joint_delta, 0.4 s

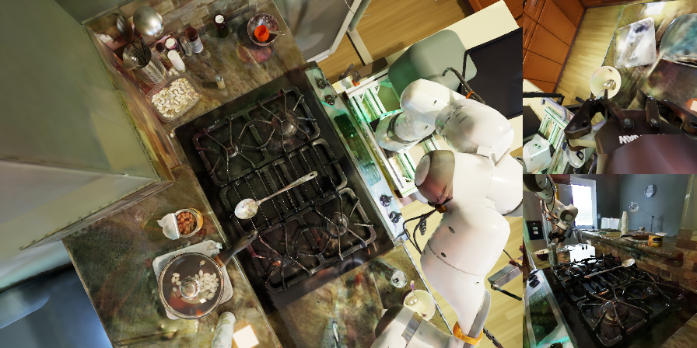R joints 35 32 15 -91 29 113 107, 352 575 123, -49 32 -81, 85 37 -38, 66. Camera 585 -29 1058, -3 -6 -100, -89 45 0

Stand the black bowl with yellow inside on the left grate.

R508511503495501519501474
